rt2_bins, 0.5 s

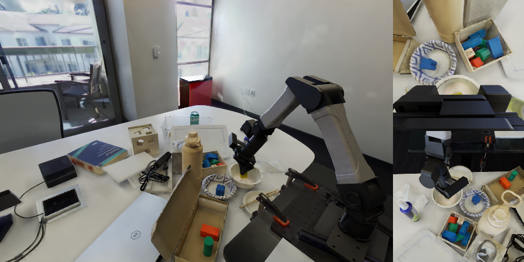R 406 -109 65, 36 30 -88, 65 -76 0, 30. Camera 45 524 637, 65 -60 -47, -67 -74 3

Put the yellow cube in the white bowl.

0 128 128 120 128 128 128 170
